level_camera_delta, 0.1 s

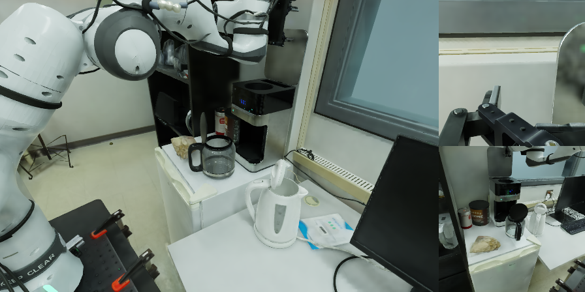R 279 7 919, 86 8 50, -6 100 -5, 88. Camera 576, 0 50 87, 100 0 0

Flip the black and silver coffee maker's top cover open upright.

R506507515504497496500
